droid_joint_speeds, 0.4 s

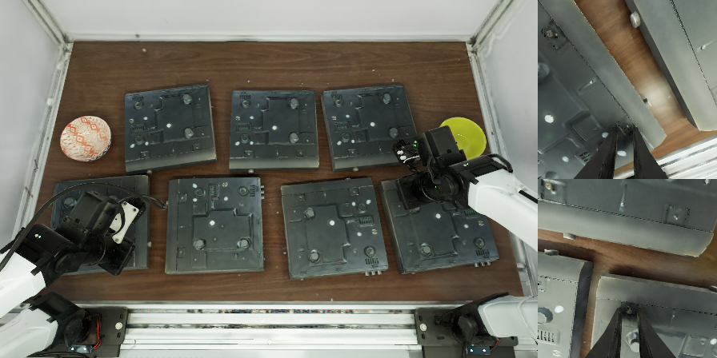R joints 19 88 49 -37 -1 0, 284 -303 48, 23 8 -97, 32 -95 0, 17. L joints -29 57 29 -48 0 1, 157 311 48, 21 -12 -97, -49 -87 0, 18. Camera -1 6 861, 36 0 -93, 0 -100 0

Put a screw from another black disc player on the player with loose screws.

[-0.01, -0.01, 0.01, -0.01, -0.01, -0.03, 1.00, -0.01, -0.01, 0.01, -0.01, -0.01, -0.02, 1.00]
